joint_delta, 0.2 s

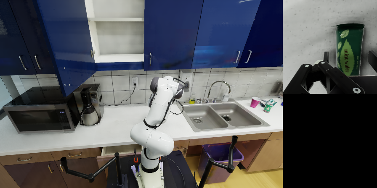R joints -38 37 17 -114 -21 147 18, 564 -211 206, -1 0 -100, 44 90 0, 69. Camera -518 126 1120, 87 -12 -47, -14 -99 0

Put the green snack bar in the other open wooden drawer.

R500508500505499506500501
